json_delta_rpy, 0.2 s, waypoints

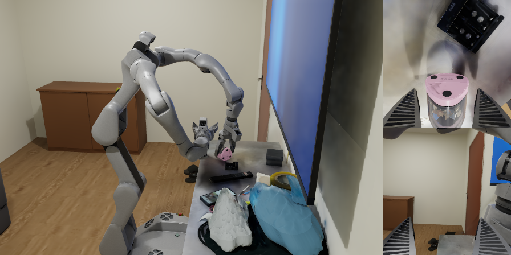R 340 -41 250, 0 100 0, 100 0 3, 119. L 449 57 37, -14 20 -97, -81 -59 0, 108. Base. Camera 453 -1831 887, -10 93 -34, 99 11 0

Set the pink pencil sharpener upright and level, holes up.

{"right": {"position": {"x": 0.2, "y": 0.0, "z": 0.1}, "rotation": {"roll": -0.1, "pitch": -0.1, "yaw": 0.0}, "grip": 1.00}, "left": {"position": {"x": 0.5, "y": -2.7, "z": 26.5}, "rotation": {"roll": 0.2, "pitch": 0.6, "yaw": 0.2}, "grip": 0.92}}
